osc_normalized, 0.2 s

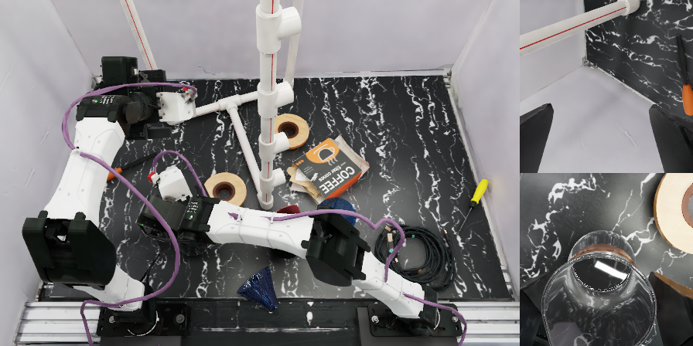R 206 216 90, 57 27 -77, 47 -88 3, 90. L 428 313 264, 68 -8 -72, -73 -7 -68, 91. Camera -171 20 976, 50 2 -86, 1 -100 -2

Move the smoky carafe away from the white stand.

[-0.003, -0.001, -0.001, 0.000, 0.000, 0.000, -0.99, 0.000, 0.000, 0.000, 0.000, 0.000, 0.000, -1.00]
